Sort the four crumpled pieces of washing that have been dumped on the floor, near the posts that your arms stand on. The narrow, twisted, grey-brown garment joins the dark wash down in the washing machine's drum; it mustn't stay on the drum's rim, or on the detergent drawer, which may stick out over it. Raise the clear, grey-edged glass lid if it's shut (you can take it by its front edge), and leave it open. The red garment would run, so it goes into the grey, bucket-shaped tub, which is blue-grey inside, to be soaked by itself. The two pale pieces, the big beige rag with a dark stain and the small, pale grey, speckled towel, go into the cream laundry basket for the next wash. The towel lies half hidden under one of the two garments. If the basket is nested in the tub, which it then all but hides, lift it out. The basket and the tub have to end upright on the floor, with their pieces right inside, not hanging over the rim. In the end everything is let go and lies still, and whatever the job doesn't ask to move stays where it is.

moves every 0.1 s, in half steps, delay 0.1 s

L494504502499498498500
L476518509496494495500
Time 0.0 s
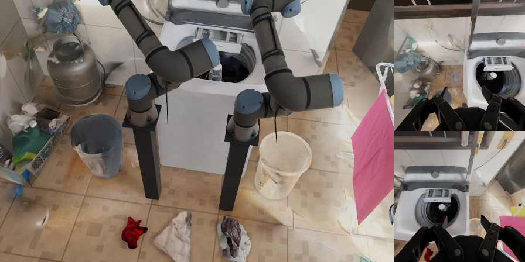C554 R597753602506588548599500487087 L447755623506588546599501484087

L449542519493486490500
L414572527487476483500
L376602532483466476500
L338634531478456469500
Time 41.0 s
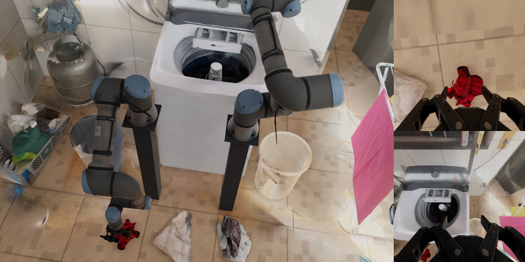C554 R597753602506588548599500487087 L404999441501600498403501524087

L497500490502506499500
L497500490502506499500
L497500490502506499500
L497500490
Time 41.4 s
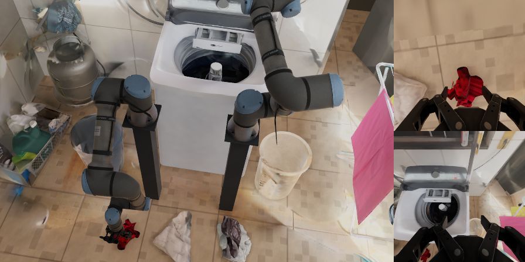C554 R597753602506588548599500487087 L404999440501600499404501526087

L497500490502506501500
L497500490
L497500490
L497500490502506499500
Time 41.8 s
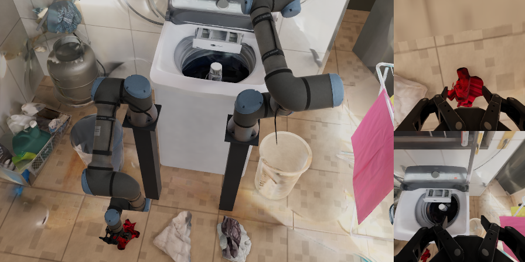C554 R597753602506588548599500487087 L404999439501600500404501528087

L498500492
L498500494
L498500494
hold
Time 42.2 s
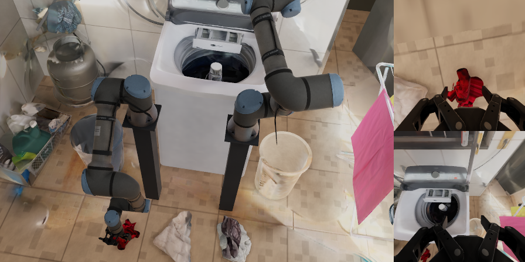C554 R597753602506588548599500487087 L404999438501600501405500530087

hold
hold
hold
hold
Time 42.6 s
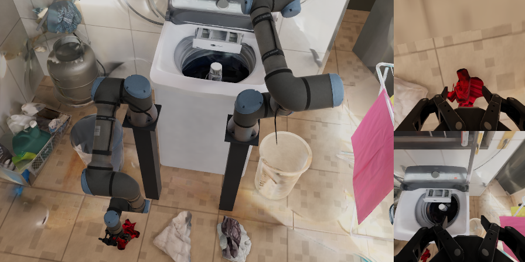C554 R597753602506588548599500487087 L403999437501600501405501531087

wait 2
L500512500504496501500
L500524500508492500500
L499536498512490499500
L500544500514488498500
L500548500515486496500
L502548499517486495500
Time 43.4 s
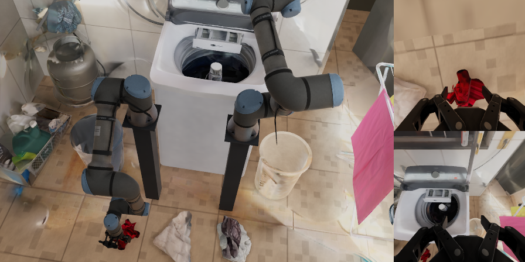C554 R597753602506588548599500487087 L403999436501600505404500528087

L502550499517486495500
L501546502517488495500
L501548502518488497500
L500548500518488497500
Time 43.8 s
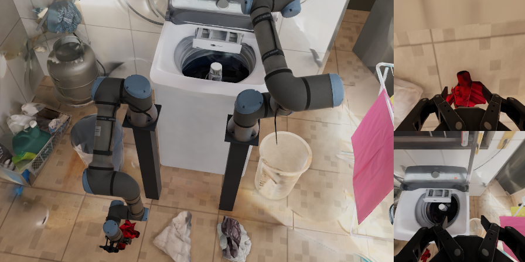C554 R597753602506588548599500487087 L403999436503599511402500522087

L500548500518488497500
L500544500516488497500
L501542502512490497500
L502538506508494498500
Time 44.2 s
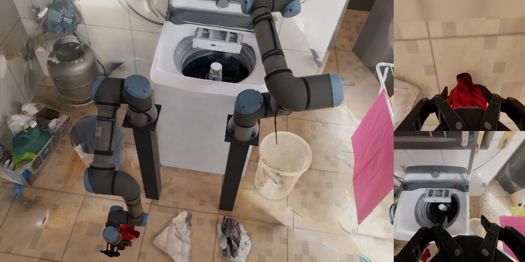C554 R597753602506588548599500487087 L403999435503598518402500518087

L502536508
L500534508
L500532508
L500530508
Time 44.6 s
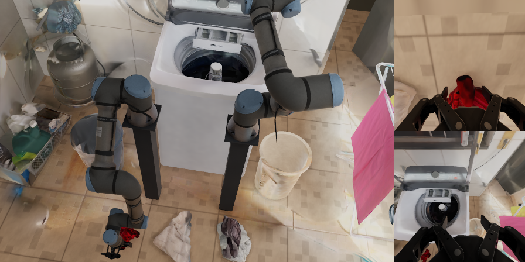C554 R597753602506588548599500487087 L403999435504598521401500516087

L500526508
L500522508
L500520508
L500518508
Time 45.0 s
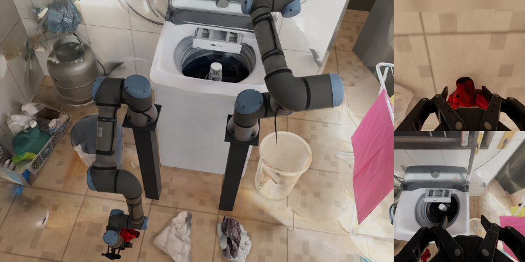C554 R597753602506588548599500487087 L403999435504598521401500516087

L502518508
L502516508
L502516508
L502514506
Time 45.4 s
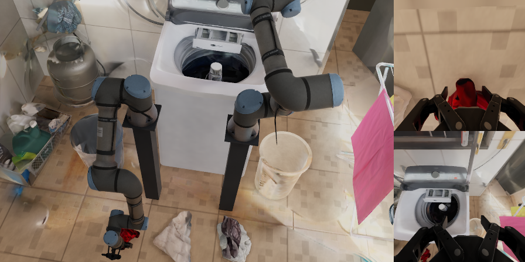C554 R597753602506588548599500487087 L403999436504598521401500516087

L502514506
L502512506
L502512506
L502512506
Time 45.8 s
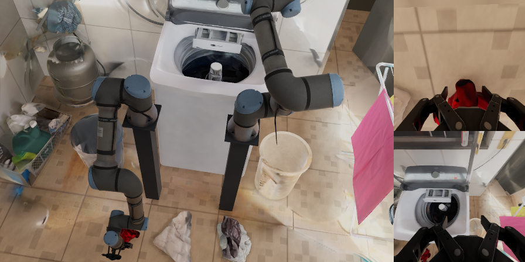C554 R597753602506588548599500487087 L403999436504598521401501516087

L500512508
L500510508
L500510508
L502510506
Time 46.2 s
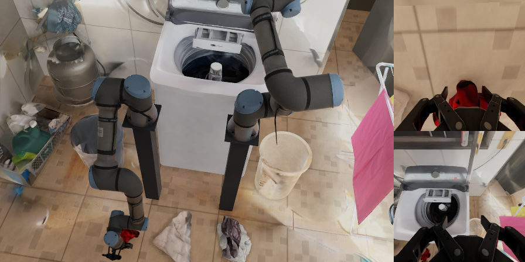C554 R597753602506588548599500487087 L403999436504598521401501516087

L502510506
L502510506
L502510506
L502508506500500500460
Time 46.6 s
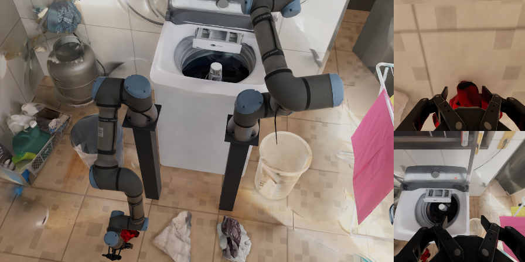C554 R597753602506588548599500487087 L403999436504598521401501516087

L502506506500500500460
L502506506500500500460
L502504506
L502504506500500500460
